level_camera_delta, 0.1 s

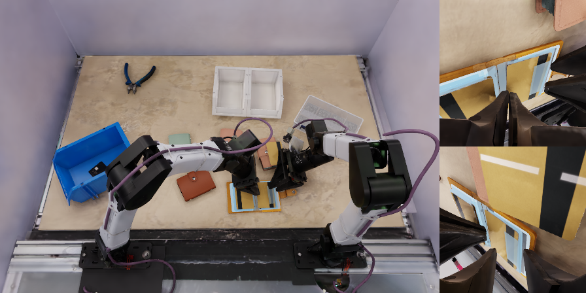R 176 934 371, -69 72 -5, 72 69 2, 30. L 112 935 354, 47 88 3, 88 -47 4, 0. Camera 959, 0 88 48, 100 0 0

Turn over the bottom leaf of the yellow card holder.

R500500500500500500501 L500513499498500502500
